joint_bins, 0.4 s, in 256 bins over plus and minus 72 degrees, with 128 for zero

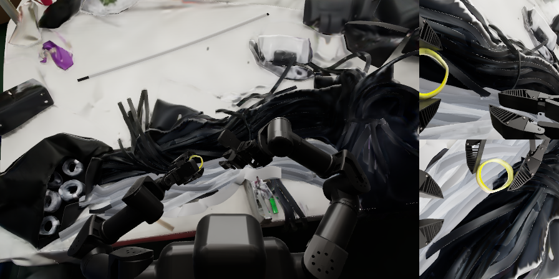R joints -73 -40 60 -110 -111 80 -29, 416 -39 181, 21 43 -88, 86 -52 -5, 28. L joints -19 45 -29 -148 18 72 -20, 421 72 160, 57 -54 -62, -81 -47 -34, 64. Camera 43 50 1207, 42 -3 -91, -4 -100 1

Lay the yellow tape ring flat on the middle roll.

126 116 133 112 179 120 190 95 155 125 156 121 131 126 134 145
